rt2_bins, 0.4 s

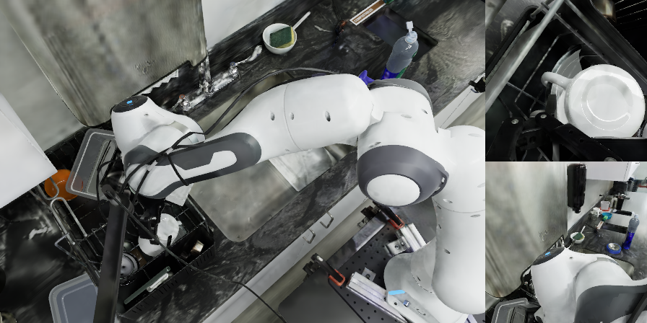R 486 425 289, -38 22 -90, -52 75 40, 81. Camera 146 469 1209, 34 -30 -89, -65 -76 1

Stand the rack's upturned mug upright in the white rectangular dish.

0 128 128 131 127 128 127 151
